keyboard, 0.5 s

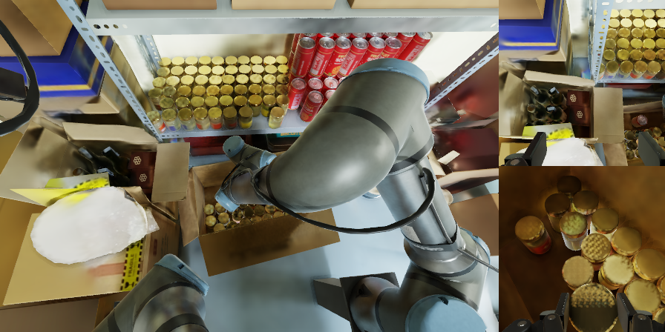R 110 879 288, 46 86 -23, -45 0 -89, 50. L -327 233 199, -6 87 49, 99 1 10, 87. Camera 1026, 4 91 42, 100 -4 0

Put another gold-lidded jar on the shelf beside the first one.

R> a5 r147 s7 q30 j2 x20
